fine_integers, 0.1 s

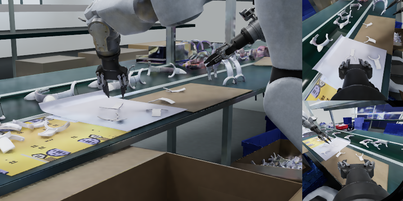R 295 -330 120, 79 21 -57, 26 -97 1, 90. L 519 29 57, 11 -55 -83, -99 -13 -4, 45. Camera 38 1253 323, 28 -94 -21, -96 -29 0
29542,-32973,11974,-26652,-3580,-13902,8980,51920,2910,5698,20230,-17956,6566,4523

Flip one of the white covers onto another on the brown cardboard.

29542,-32973,11974,-26652,-3580,-13902,8980,52063,2730,5692,20195,-18058,6541,4498
